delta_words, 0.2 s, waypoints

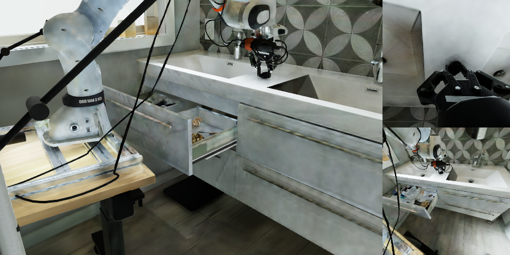R 314 313 1334, 12 98 16, -79 0 62, 45. Camera 330, 0 39 92, 100 1 0

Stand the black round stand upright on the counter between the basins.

R right 0 tipaway 0 open 24
